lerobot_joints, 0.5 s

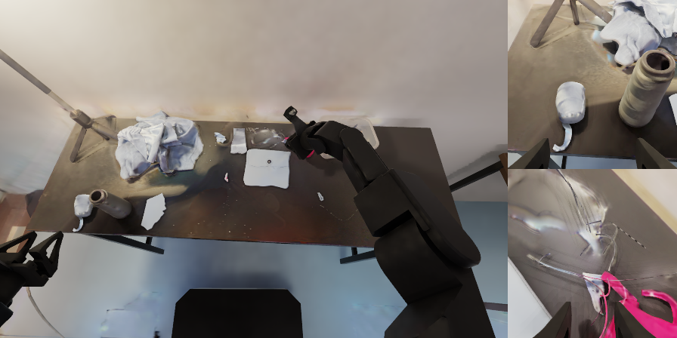R joints -55 26 60 -40 -49 33 35, 620 -199 24, 41 41 -81, 72 -69 1, 27. L joints -31 -44 7 129 40 22 -33, 308 357 149, 87 1 -50, 1 -100 0, 55. Camera 229 -97 659, 43 2 -90, 1 -100 -2
{"right_j1.pos": -54.6, "right_j2.pos": 25.7, "right_j3.pos": 60.5, "right_j4.pos": -40.4, "right_j5.pos": -48.9, "right_j6.pos": 33.4, "right_j7.pos": 34.8, "right_grip.pos": 27, "left_j1.pos": -31.2, "left_j2.pos": -44.1, "left_j3.pos": 6.8, "left_j4.pos": 129.2, "left_j5.pos": 39.5, "left_j6.pos": 22.1, "left_j7.pos": -32.6, "left_grip.pos": 55}

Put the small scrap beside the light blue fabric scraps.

{"right_j1.pos": -54.5, "right_j2.pos": 24.8, "right_j3.pos": 60.5, "right_j4.pos": -39.8, "right_j5.pos": -48.5, "right_j6.pos": 33.3, "right_j7.pos": 34.6, "right_grip.pos": 27, "left_j1.pos": -31.2, "left_j2.pos": -44.1, "left_j3.pos": 6.8, "left_j4.pos": 129.2, "left_j5.pos": 39.5, "left_j6.pos": 22.1, "left_j7.pos": -32.6, "left_grip.pos": 56}
